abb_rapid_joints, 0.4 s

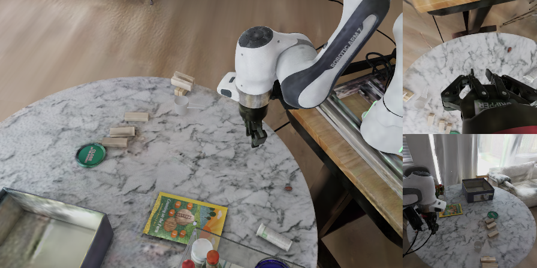R joints -9 2 -7 -148 2 147 -9, 400 -120 88, -10 3 -99, 19 98 1, 40. Camera 801 377 871, -28 -57 -78, -90 43 0
MoveAbsJ [-9.4,2.3,-7.0,-148.3,2.4,146.7,-8.6], vmax, fine, tool0;
g_MoveTo 40.4;

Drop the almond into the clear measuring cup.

MoveAbsJ [-4.7,-4.5,-1.7,-156.2,4.2,147.9,12.1], vmax, fine, tool0;
g_MoveTo 40.2;
